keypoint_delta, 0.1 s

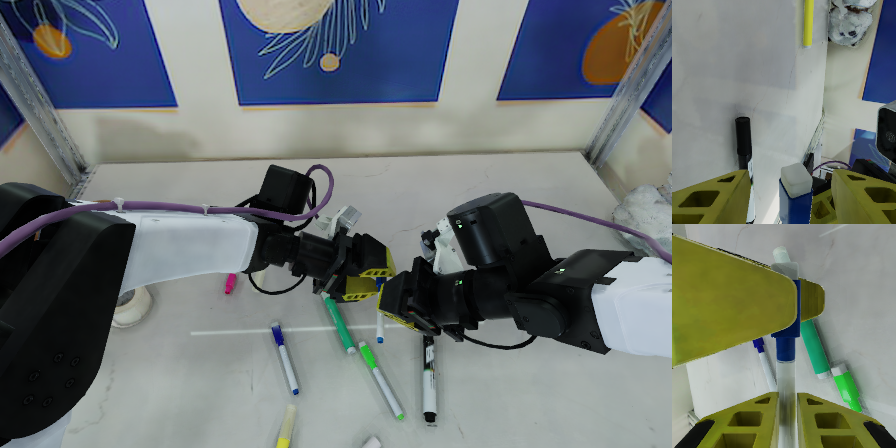R 65 462 280, -67 68 30, 70 71 -7, 8. L 66 469 332, 92 39 -7, 39 -92 -1, 40. Camera 560, 0 73 68, 100 0 0

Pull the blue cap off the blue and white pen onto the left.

R500500500505506499494494500 L500500500485536500516463500
